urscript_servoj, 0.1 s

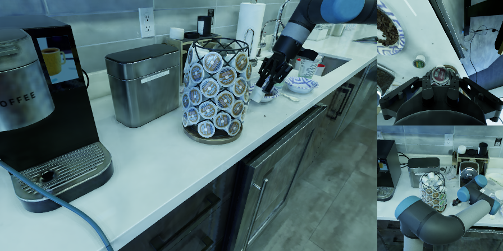R joints -202 -78 103 -105 -64 85, 560 38 129, 2 46 -89, -95 29 13, 45. Camera 72 569 402, 74 -39 -54, -45 -89 2
servoj([-3.5174, -1.3573, 1.7928, -1.8402, -1.1230, 1.4865])
rq_move(120)

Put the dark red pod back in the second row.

servoj([-3.5522, -1.3666, 1.7713, -1.7639, -1.0413, 1.4356])
rq_move(240)
